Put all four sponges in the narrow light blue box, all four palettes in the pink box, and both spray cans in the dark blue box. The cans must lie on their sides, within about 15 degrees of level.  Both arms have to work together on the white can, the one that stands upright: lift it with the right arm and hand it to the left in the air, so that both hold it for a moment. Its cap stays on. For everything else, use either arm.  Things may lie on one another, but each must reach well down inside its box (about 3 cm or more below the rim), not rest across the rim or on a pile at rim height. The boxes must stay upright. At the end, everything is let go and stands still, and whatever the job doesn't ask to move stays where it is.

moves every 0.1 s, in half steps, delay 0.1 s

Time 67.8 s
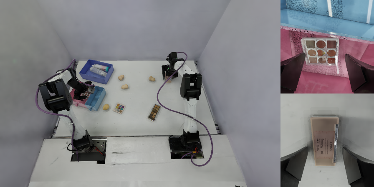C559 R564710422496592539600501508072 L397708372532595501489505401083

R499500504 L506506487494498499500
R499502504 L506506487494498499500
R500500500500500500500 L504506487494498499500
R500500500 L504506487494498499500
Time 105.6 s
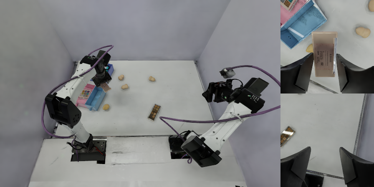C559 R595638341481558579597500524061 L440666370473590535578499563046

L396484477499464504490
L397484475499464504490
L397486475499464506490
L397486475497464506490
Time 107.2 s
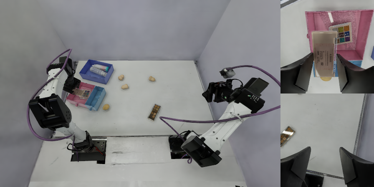C559 R595638341481558579597500524061 L391677363458590512530501595046

L478562509501494504490
L480560509501494504490
L480556509501496504490
L483550507499496504490
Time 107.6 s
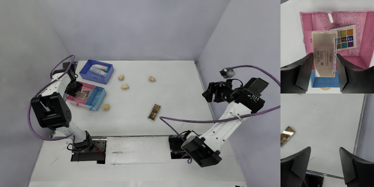C559 R595638341481558579597500524061 L391687363458590513529500596046

L483540507499496504490
L483532507499496504490
L483526503499496504490
L484524499497496504490
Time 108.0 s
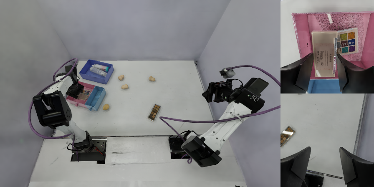C559 R595638341481558579597500524061 L391693364458590514529499596046

L484520497497496504490
L484520497495496503490
L485522495495496503490
L485524495495496503490
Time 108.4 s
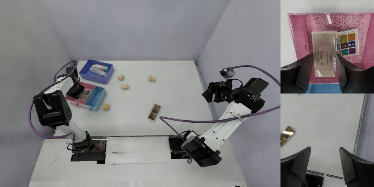C559 R595638341481558579597500524061 L390696364457589515529498596046

L485520493495496503490
L485514493495496503514
L485506495495496503512
L485506495493496503512
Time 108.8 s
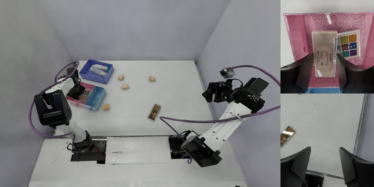C559 R595638341481558579597500524061 L390698364457589515529498596051

L485506493493496503500
L485506492493496503500
L487502494493496503500
L490496496
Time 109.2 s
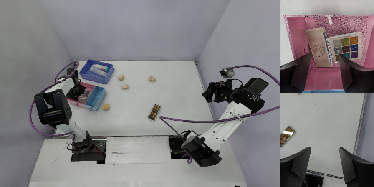C559 R595638341481558579597500524061 L389699364457589513528499596057

L496494499
L498492502
L499492504
L500496502
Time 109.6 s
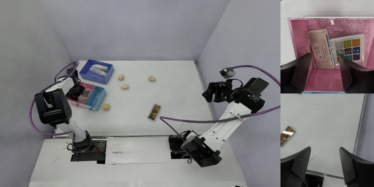C559 R595638341481558579597500524061 L388699363456589511527502596057

hold
hold
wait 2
L500470500
L502440500
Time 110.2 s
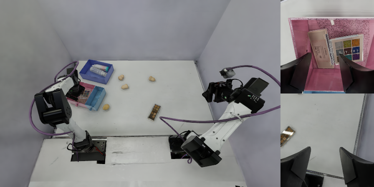C559 R595638341481558579597500524061 L388699363456589511527502596057

L519404497502506498500
L536382490502512498500
L566402478502522498500
L590428472500530498500
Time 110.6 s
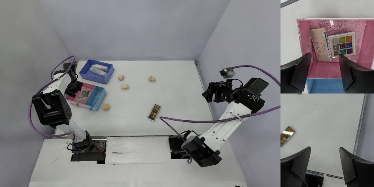C559 R595638341481558579597500524061 L389687365455589513528500596057

L606468469496538497521
L606494469494540497521
L603512466492540497515
L601516466492540497500
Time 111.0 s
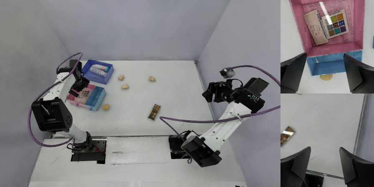C559 R595638341481558579597500524061 L403679363458588521543499590077

L600512470494540497500
L602510472497540495500
L600510472497542495500
L600510472497542495500
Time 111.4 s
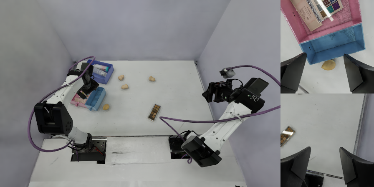C559 R595638341481558579597500524061 L418681361462588527559501581078

L600512472497542495500
L602512472497542495500
L602512472497540495500
L602512472499540496500
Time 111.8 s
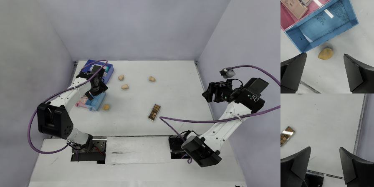C559 R595638341481558579597500524061 L432682358467589532573502568078

L602512472499540494500
L600514472497540493500
L599514476497540493500
L601516476497540495500
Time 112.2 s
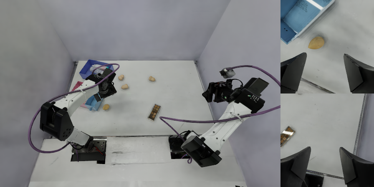C559 R595638341481558579597500524061 L447682355474589538584502554078

L603518478497540495500
L606516481497542495500
L607510487499542494500
L609504489499542492500
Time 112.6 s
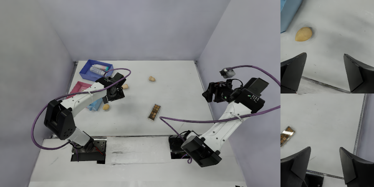C559 R595638341481558579597500524061 L460684352480589540593504538078

L611504490499542492500
L610506485499542494500
L610506483499542494500
L610506481499544494500
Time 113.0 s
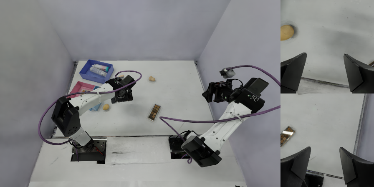C559 R595638341481558579597500524061 L475685350488589543598504521078

L610504481497544493500
L610504481497544493500
L610504481497544493500
L611506479497544493500
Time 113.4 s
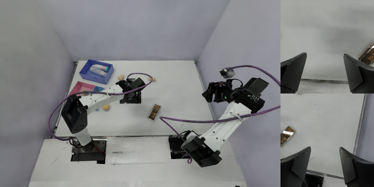C559 R595638341481558579597500524061 L489686348496590544600504503078

L609506477497544493500
L611506476497546493500
L610506473497546493500
L612504474497546493500
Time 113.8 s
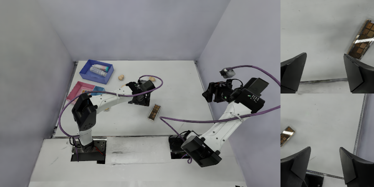C559 R595638341481558579597500524061 L504687346504590544599503485078

L610504473497546495500
L610504473497546495500
L604514470496546497500
L590522468494544499500
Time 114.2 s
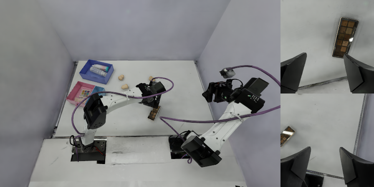C559 R595638341481558579597500524061 L520687345513589543594502467078

L564522470494536499500
L543532473494528499500
L528534476494520499500
L529538482497516495500
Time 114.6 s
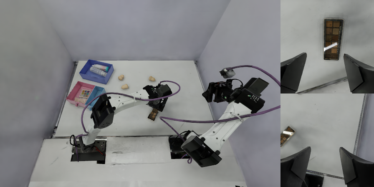C559 R595638341481558579597500524061 L527691343517590540590503456078

L527536482497514495500
L522538479496514497500
L518538479494512497500
L516540478494512497500
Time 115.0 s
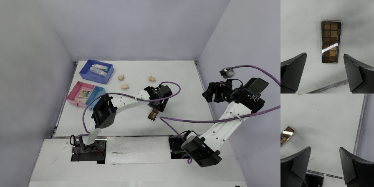C559 R595638341481558579597500524061 L529694344518590540589502454078

L514536478494512497500
L513536480494512499500
L515534480494512497500
L515536480496510497500
